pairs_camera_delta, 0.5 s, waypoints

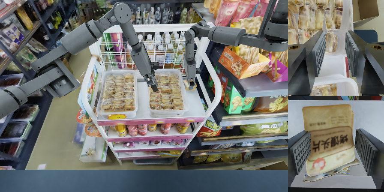R 280 -71 837, 26 59 77, 4 79 -61, 50. L 50 -44 630, 39 68 61, -4 68 -73, 24. Base. Head 0 52. Camera 666, 0 -62 -79

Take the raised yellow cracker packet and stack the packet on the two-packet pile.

R: position x=+1 y=+2 z=+1 grip=-1 | L: position x=+13 y=+30 z=+27 rotation rx=+9.8 ry=+8.7 rz=+15.6 grip=+2 | base forward=+0 left=+0 turn_left=+0.0 | head pan=+0.0 tilt=-0.1
